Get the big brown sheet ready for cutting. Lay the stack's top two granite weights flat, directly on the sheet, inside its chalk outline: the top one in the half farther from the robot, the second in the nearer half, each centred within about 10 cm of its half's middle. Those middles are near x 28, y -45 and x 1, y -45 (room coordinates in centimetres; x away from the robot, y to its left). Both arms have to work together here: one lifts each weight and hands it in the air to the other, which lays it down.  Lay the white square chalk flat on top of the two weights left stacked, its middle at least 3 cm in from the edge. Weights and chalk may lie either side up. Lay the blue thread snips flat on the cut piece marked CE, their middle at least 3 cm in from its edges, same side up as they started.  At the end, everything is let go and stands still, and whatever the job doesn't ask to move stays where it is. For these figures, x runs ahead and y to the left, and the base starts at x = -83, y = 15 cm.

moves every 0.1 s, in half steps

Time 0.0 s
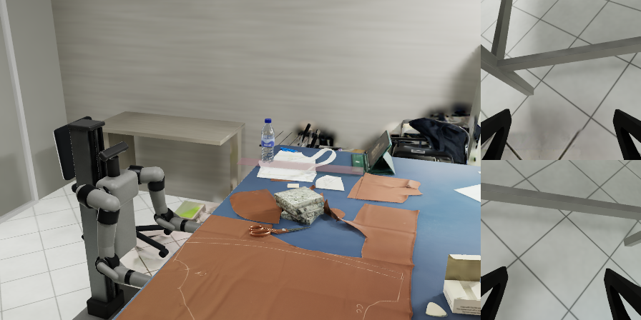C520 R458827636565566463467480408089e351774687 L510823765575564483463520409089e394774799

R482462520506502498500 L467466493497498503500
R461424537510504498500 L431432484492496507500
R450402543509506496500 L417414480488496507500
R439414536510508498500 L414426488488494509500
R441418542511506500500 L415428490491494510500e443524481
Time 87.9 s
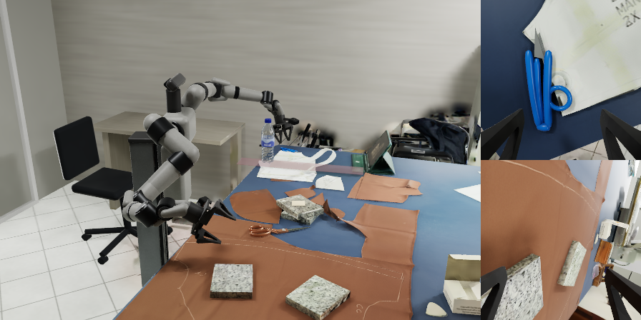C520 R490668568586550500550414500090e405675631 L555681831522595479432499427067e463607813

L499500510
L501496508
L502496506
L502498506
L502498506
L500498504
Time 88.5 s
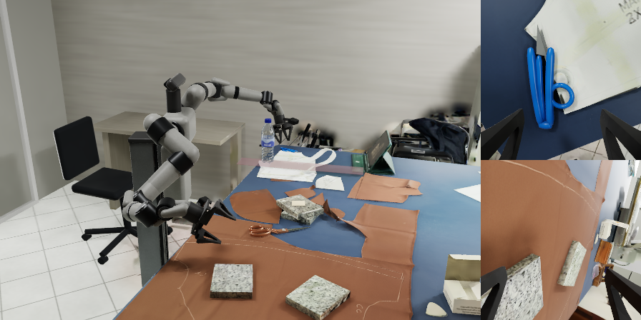C520 R490668568586550500550414500090e405675631 L555681832522595479432500427067e463607813

hold
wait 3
L504504498
L508508497
L510512497
L514514493
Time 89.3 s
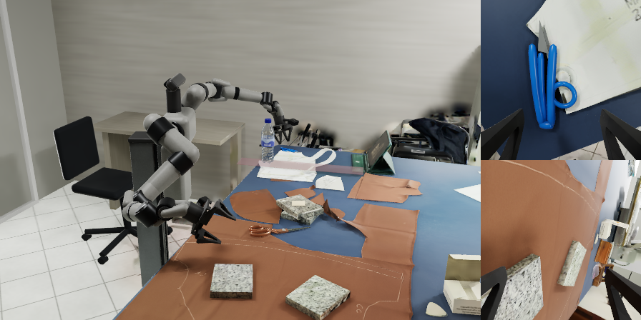C520 R490668568586550500550414500090e405675631 L555682832522595480433500426067e463608813

L516512493
L514510495
L512510495
L514510495
L514512495
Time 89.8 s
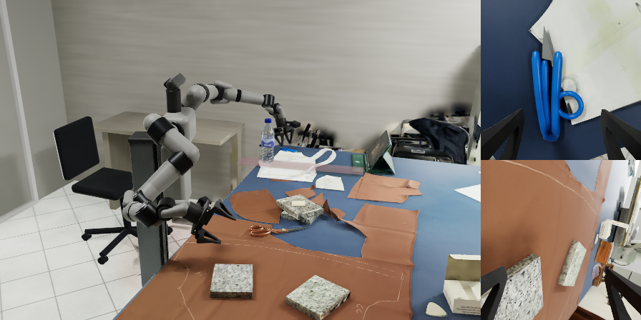C520 R490668568586550500550414500090e405675631 L558685832523595480433500426067e466611812

L514512493
L512512493
L510512493
L506514494
L504516496
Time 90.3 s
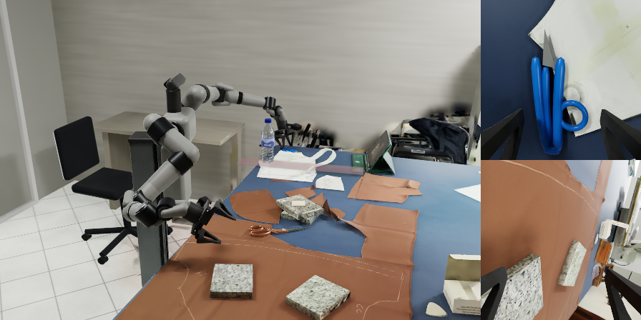C520 R490668568586550500550414500090e405675631 L559689832522595479432500426067e468613812

L504514498
L504514498
L506512498
L506512496
L506510496
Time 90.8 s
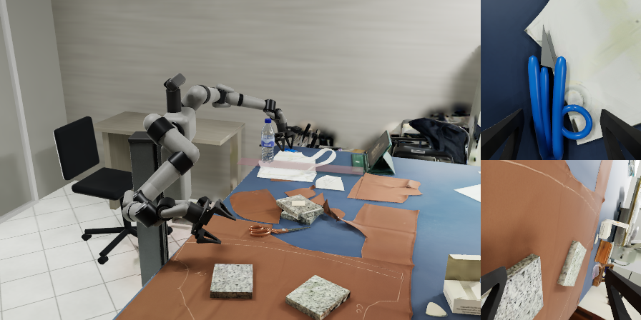C520 R490668568586550500550414500090e405675631 L559692832522595479432500426067e468615812

L504510496
L504510498
L504514498
L500500500
L500500500
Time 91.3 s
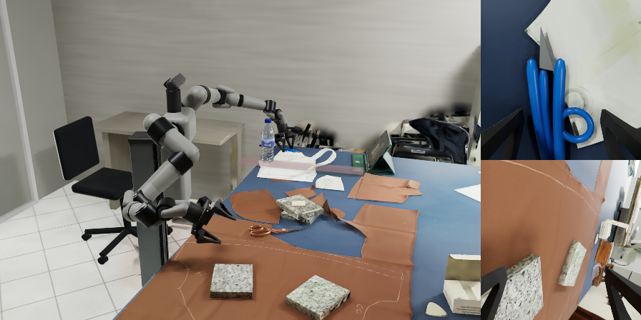C520 R490668568586550500550414500090e405675631 L560692832523595479432501426067e469615812

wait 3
L500498500
L500498500500500500495
L500498500500500500495
L500498498500500500492
L500500500500500500492
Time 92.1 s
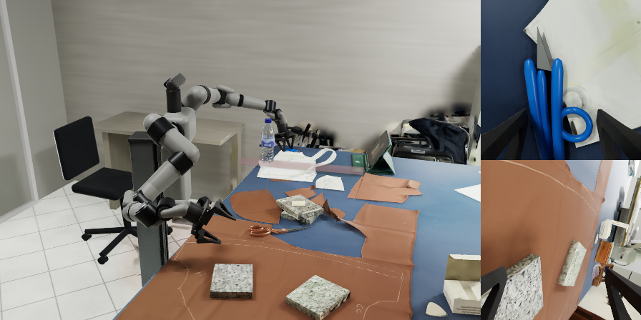C520 R490668568586550500550414500090e405675631 L560692832523595480432501426058e469615811

L500498498500500500492
L500498498500500500492
L500498498500500500492
L500500500500500500492
L500500498500500500492
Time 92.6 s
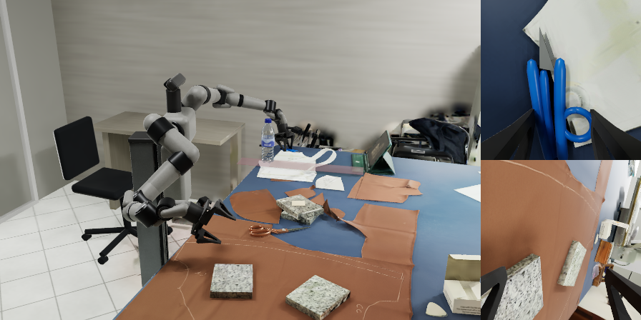C520 R490668568586550500550414500090e405675631 L560692832523595480432501426047e469615811

L500498500500500500495
L500500500500500500495
L500478498498500500506
L500456498
L500424500
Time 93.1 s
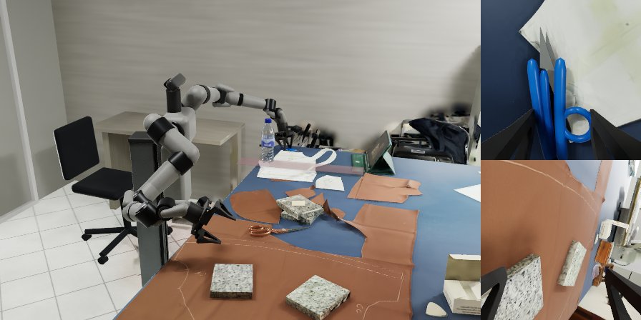C520 R490668568586550500550414500090e405675631 L559689831521595479432499427047e468614812

L504400506
L504428506
L502468504
hold
hold
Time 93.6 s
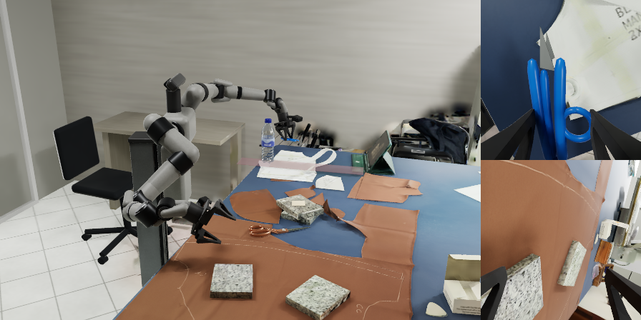C520 R490668568586550500550414500090e405675631 L560677832523595479432500427047e466608811

hold
hold
L517474463500504500500
L535448425500510500500
L551428400500516496500
L555424396500516496500
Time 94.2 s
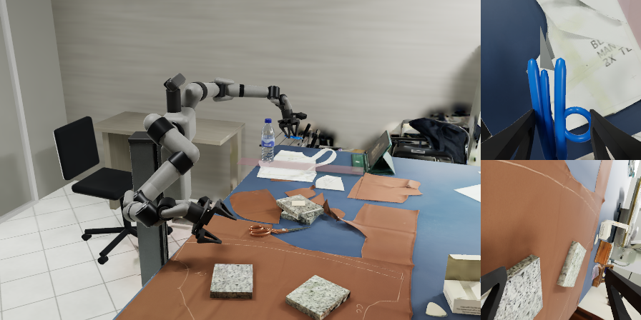C520 R490668568586550500550414500090e405675631 L565669819521595478428500430047e469607809

L549430400500514498500
L549432400500514498500
L540444409500514496500
L530458420500512496500
L521466432500510498500
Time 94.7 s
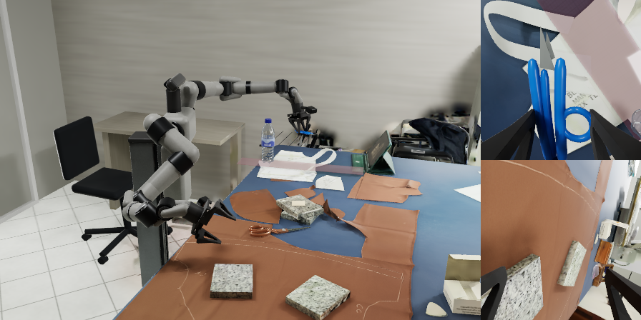C520 R490668568586550500550414500090e405675631 L574657798520595476422500438047e476604803

L515474431500510500500
L514478421500512500500
L510482423500514500500
L504488423500514498500
L498494424500514498500
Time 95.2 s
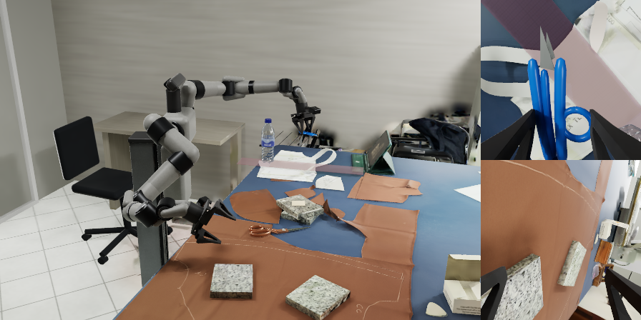C520 R490668568586550500550414500090e405675631 L575654781516595474416500446046e480603799

L499498426502514498500
L496502424500514498500
L492504422500514498500
L490508422500514498500
L494506448500508498500
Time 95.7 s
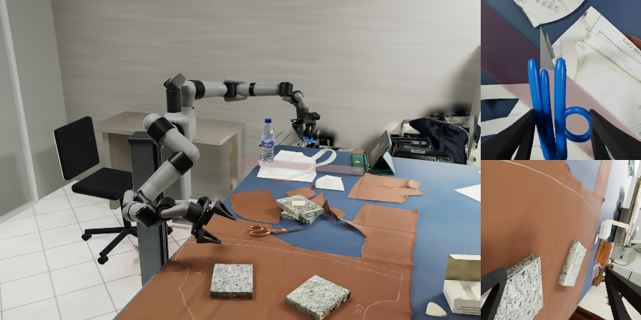C520 R490668568586550500550414500090e405675631 L573656763514595472410500456046e482604797

L494504446500508498500
L491510438500510500500
L486514423500516500500e517518489
L492508440500512498500e513518491
L492508446500510498500
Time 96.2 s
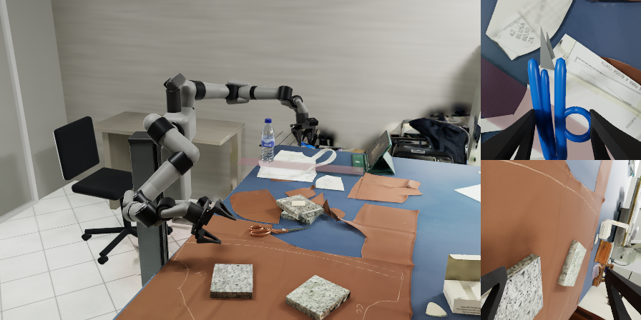C520 R490668568586550500550414500090e405675631 L570658748511595471406500465046e485607795

L490512441500510500500
L491510426500514498500
L492508440500512498500
L490508447500510498500
L486512441500512498500
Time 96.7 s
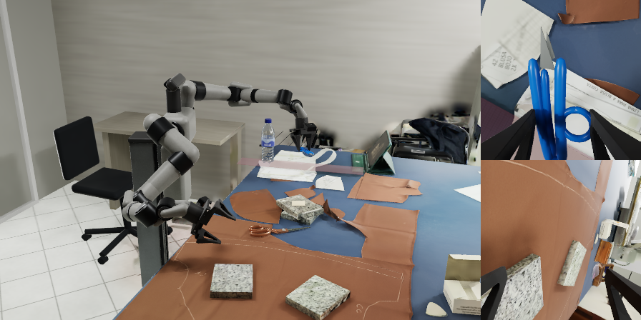C520 R490668568586550500550414500090e405675631 L568661735508595470404500473046e488609791

L481516427500516498500
L486510445500512498500
L484508451500512498500
L480510445502514498500
L471516432502518498500
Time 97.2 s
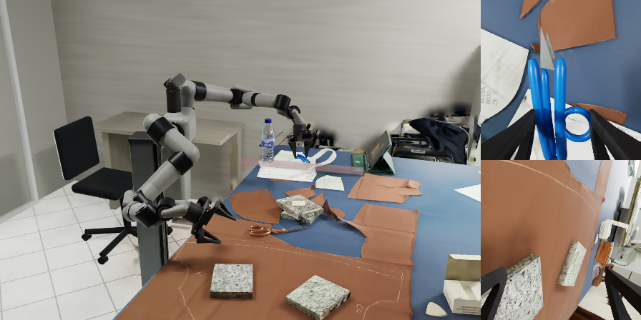C520 R490668568586550500550414500090e405675631 L562665721504595469401500485046e491611787

L480508449500512498500
L479506455500512498500
L470512452500514498500
L459516439500520498500
L473508456498514500500
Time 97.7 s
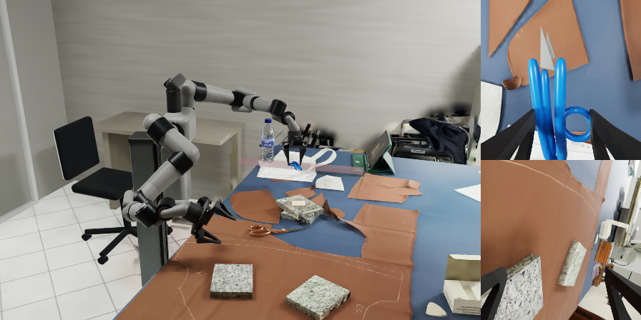C520 R490668568586550500550414500090e405675631 L554668709500595469400499498046e493613784

L473508460500514498500
L463510455500518498500
L450514444500522498500
L469506456498516498500
L469506458498516498500
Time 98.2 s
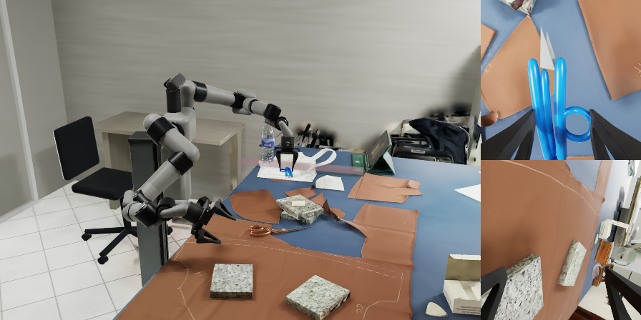C520 R490668568586550500550414500090e405675631 L545671699496595470401499511046e494615781

L460510453500520498500
L448516442498524498500
L465506454498518496500
L469506458498516496500
L460510453498520498500
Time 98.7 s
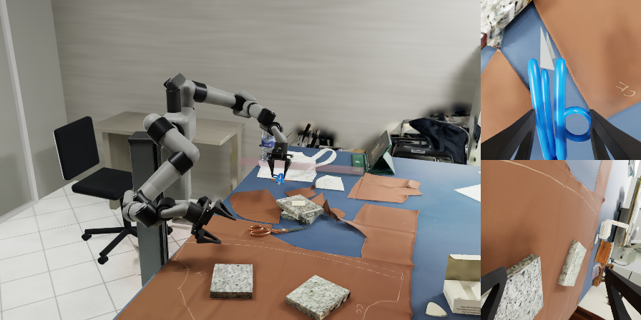C520 R490668568586550500550414500090e405675631 L535675690492595471403499525046e496616778

L445512440498524498500
L463506457498516498500
L467506458498516498500
L460508453498520498500
L446514442498524498500
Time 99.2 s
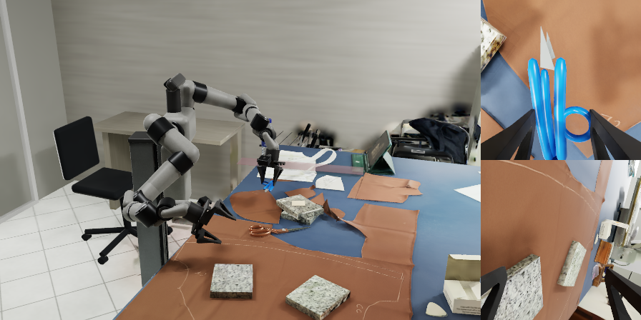C520 R490668568586550500550414500090e405675631 L524678679487595472408499540046e497618772

L465506458498516498500
L467510460498516498500
L463522455498520498500
L461524457498518498500
L480538473498510498500
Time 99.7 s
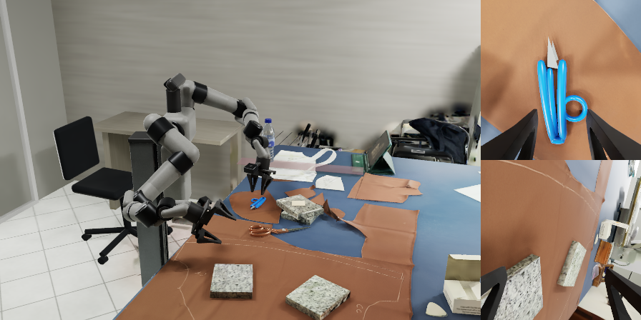C520 R490668568586550500550414500090e405675631 L514683670483595474415499553042e499621765

L497556486498504498492
L502550496500500500495
L500500500500500500492
L500500500500500500492
L502504500500500500492
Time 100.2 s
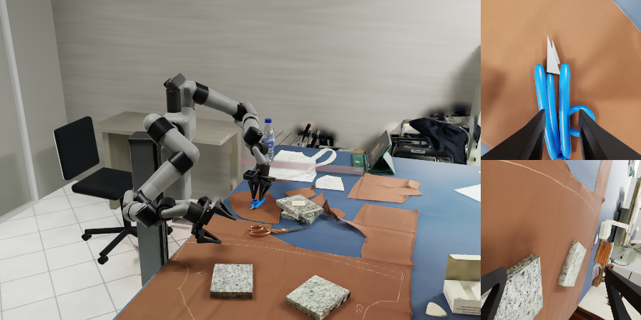C520 R490668568586550500550414500090e405675631 L514689670483595475415499553028e499624764

L498508500500500500492
L502502500500500500492
L504500498500500500492
L504500498500500500492
L506500500500498498493
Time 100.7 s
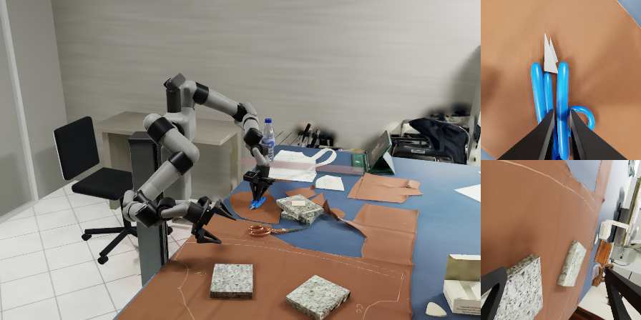C520 R490668568586550500550414500090e405675631 L514690670483595475415498553012e499625764

L502498498500500498494
L500498498498500500495
L498500498498500500495
hold
hold
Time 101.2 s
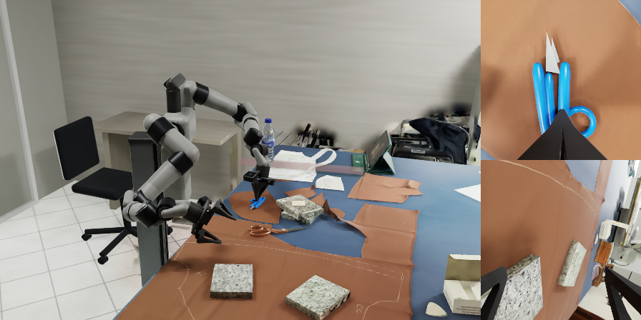C520 R490668568586550500550414500090e405675631 L514691670483595475415499553000e499625765

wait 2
L500476500
L500454500
L502440502502500500522
L506438506502500500522
L505438508502500500537
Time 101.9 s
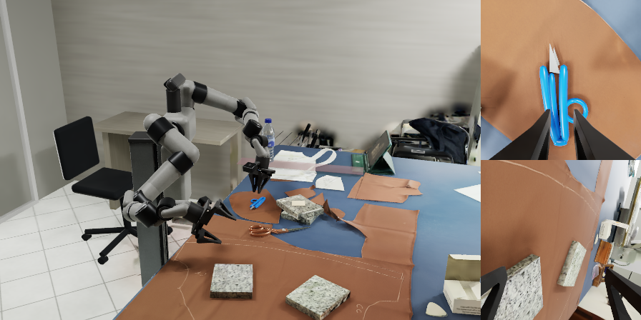C520 R490668568586550500550414500090e405675631 L514680669483595474416499554025e499619765

L505436510502498500525
L505436508502498500536
L505438508502500500525
L503462508502500500513
L500486506
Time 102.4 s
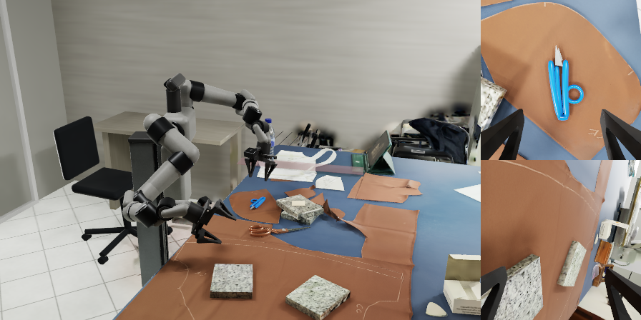C520 R490668568586550500550414500090e405675631 L515667670484595474416500554067e498612766

L498498506
L498500506
L498500506
L498500504
hold
hold
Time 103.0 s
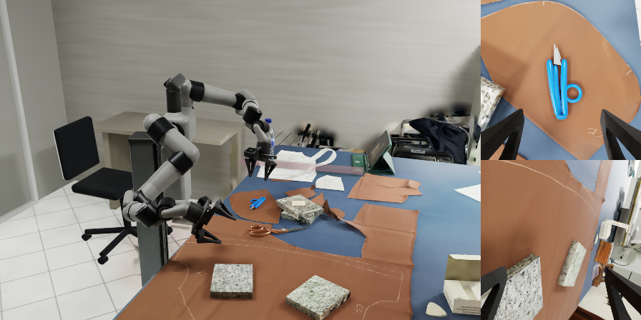C520 R490668568586550500550414500090e405675631 L515667670483595474415500553067e498612766

hold
hold
hold
hold
hold
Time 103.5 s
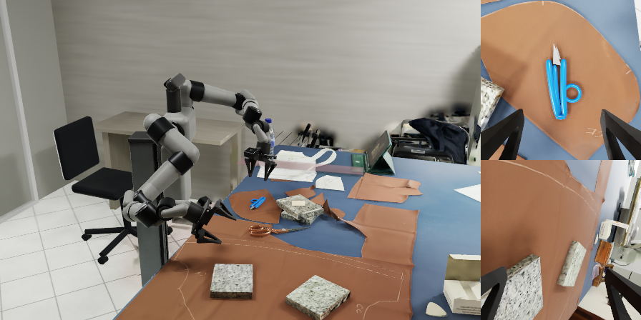C520 R490668568586550500550414500090e405675631 L515667670483595474415499553067e498612766

hold
hold
hold
hold
hold
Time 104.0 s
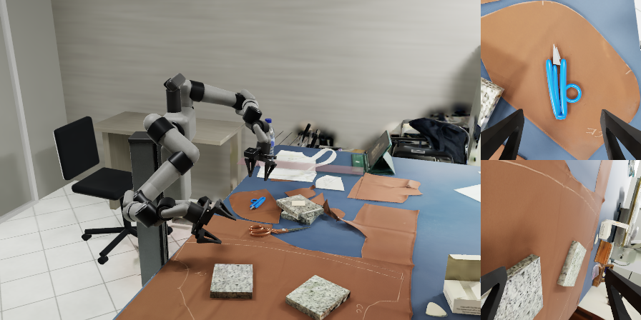C520 R490668568586550500550414500090e405675631 L515667670483595475415499553067e498612766

done
